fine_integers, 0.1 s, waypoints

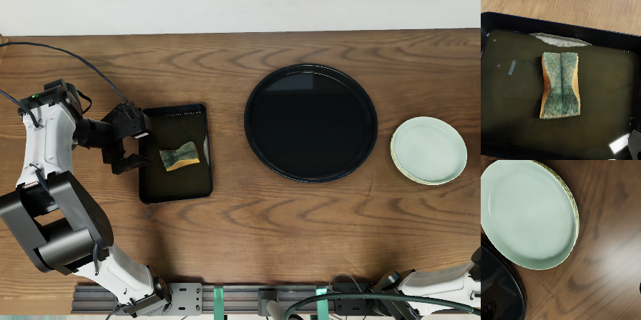R 252 -483 163, 30 17 -94, -83 -43 -35, 95. L 341 285 138, 15 -59 -79, -97 -26 1, 96. Camera 37 44 866, 34 2 -94, 0 -100 -2
25221,-48271,16339,-24142,14582,-2443,9482,34081,28457,13827,20982,-16059,7100,9581

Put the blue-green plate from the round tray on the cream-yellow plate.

done
